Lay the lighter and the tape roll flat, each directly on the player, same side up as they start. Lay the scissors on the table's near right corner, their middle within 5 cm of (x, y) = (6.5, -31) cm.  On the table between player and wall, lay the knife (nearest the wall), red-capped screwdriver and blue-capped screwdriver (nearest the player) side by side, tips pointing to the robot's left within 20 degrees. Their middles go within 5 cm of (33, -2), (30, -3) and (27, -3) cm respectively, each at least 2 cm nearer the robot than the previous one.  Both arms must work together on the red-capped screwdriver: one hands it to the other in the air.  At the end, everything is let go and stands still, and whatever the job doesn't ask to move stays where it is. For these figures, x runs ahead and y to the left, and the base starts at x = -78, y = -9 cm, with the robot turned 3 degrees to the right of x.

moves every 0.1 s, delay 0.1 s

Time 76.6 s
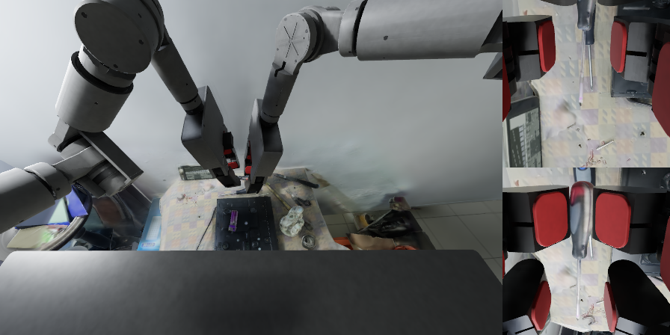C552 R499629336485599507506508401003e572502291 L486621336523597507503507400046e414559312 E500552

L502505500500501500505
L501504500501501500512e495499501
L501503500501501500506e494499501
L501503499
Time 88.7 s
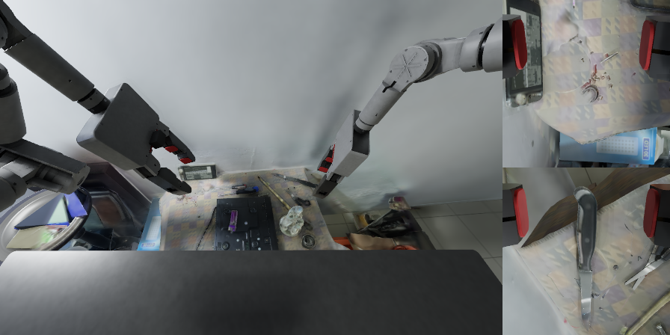C552 R572643344497600506464504407106e611496291 L446616334531595508503507400106e375566309 E500552

hold
R500500499500500500460
R500501499500500500460
R496504503498499500485
R491506506497499500492
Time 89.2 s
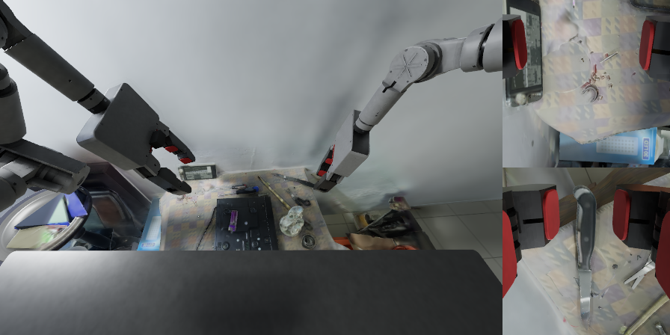C552 R571643346497600505463504407032e610497291 L446616334531595508503507400106e375566309 E500552

R494504502498499500507
R495504501498499500500
R493505503497498499500
R494504503497498499505
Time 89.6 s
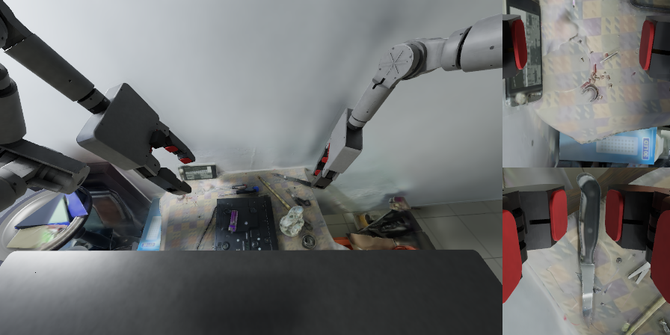C552 R568644348497600502465501406047e608500295 L446616334531595508503507400106e375566309 E500552

R496506501499499500507
R499508499
R500508499
R500507500
